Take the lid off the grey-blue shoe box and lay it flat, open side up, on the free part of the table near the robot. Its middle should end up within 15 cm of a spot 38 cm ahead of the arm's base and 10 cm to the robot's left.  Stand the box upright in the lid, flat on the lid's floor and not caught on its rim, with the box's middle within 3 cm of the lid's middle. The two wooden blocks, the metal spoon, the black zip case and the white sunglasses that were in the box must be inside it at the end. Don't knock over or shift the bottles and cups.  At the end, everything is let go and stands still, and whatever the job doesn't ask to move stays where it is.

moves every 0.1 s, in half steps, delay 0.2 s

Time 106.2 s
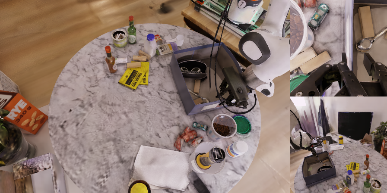C562 R583691343466594495479497598036e604544424

R536386511500500500505
R537368521500498502506
R539364529
R529388534
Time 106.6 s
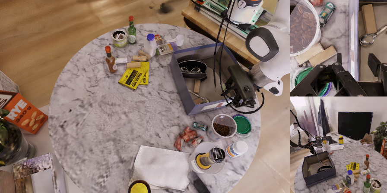C562 R587683340468595494479499598050e607540427

R521414535
R509448535
R502470530
R500484526
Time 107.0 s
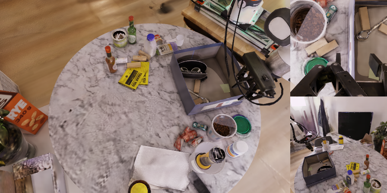C562 R592668340467594494479499598053e614532435

R499490520
R501490518
R500488516
R500488512
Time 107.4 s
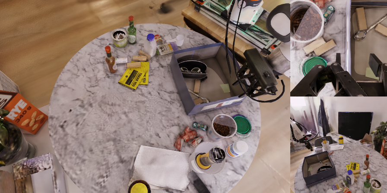C562 R592666342466594494479498598053e616531437

R499488508
R501492504
R500496502
hold
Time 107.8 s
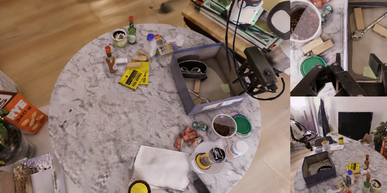C562 R592665344466594495479498598053e617530438

hold
R501504496
R501504496
R501504496
R501504496
R501504496
R501504496
R501504496
R501504496
R501504496
R501504496
R499504496
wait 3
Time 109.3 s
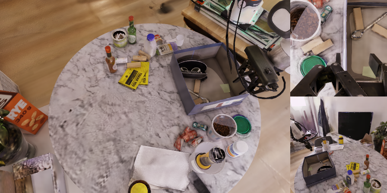C562 R593665344466594494478498598053e617529439

R497498496
R497498496
hold
hold
hold
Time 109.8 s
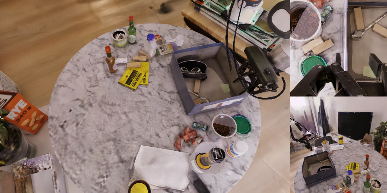C562 R593665344466594494478498598053e617530439

hold
hold
hold
hold
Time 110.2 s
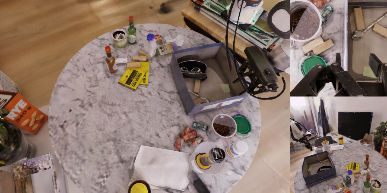C562 R593665344466594494478498598053e617530439

hold
hold
hold
hold
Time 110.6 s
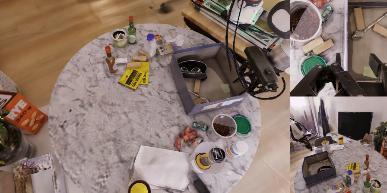C562 R593665344466594494478498598053e617530439

hold
hold
hold
hold
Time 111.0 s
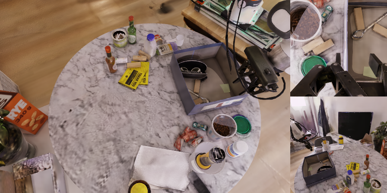C562 R593665344466594494478498598053e617530439

done
